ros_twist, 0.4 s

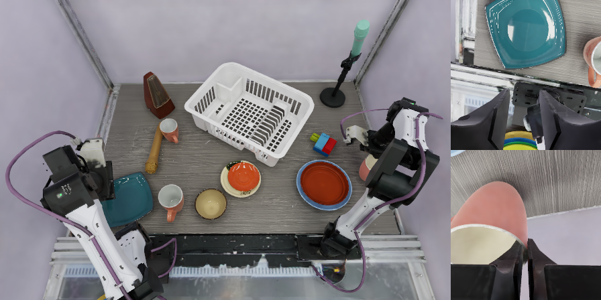R 295 -497 113, 7 7 -100, 98 -19 5, 6. L 112 366 255, 52 17 -84, 16 -98 -9, 34. Camera -168 14 966, 50 2 -87, 0 -100 -2

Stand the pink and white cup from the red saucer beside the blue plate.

right_twist: {linear: {x: 0.000, y: 0.000, z: 0.002}, angular: {x: -0.02, y: 0.00, z: 0.00}}
right_gripper: {position: 0.034}
left_twist: {linear: {x: 0.000, y: 0.000, z: 0.000}, angular: {x: 0.00, y: 0.00, z: 0.00}}
left_gripper: {position: 0.035}
